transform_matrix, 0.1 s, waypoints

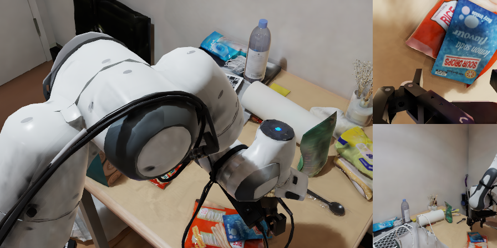R 513 -150 71, 0 -4 -100, 40 92 -3, 88. Camera -8 -330 971, 54 44 -72, 64 -77 0
matrix: -0.916 0.401 0.004 0.513 0.401 0.915 -0.038 -0.150 -0.019 -0.033 -0.999 0.071; gripper: 0.088

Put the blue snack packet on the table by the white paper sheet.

matrix: -0.791 0.611 -0.023 0.539 0.612 0.790 -0.039 -0.157 -0.006 -0.044 -0.999 0.071
